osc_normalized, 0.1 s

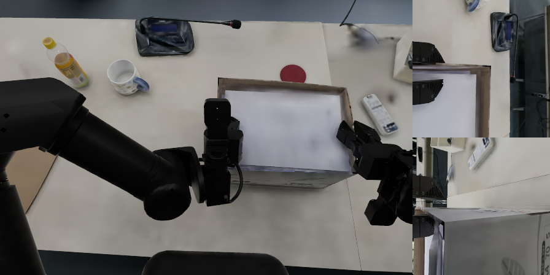R 409 -345 200, 77 -1 -64, 1 100 0, 24. L 424 -26 200, 69 -1 -73, -2 -100 0, 23. Camera 149 -10 848, 33 4 -94, 2 -100 -3

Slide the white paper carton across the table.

[0.007, -0.017, 0.000, 0.000, 0.000, 0.000, 0.63, 0.002, -0.013, 0.000, -0.003, 0.000, 0.003, 0.62]
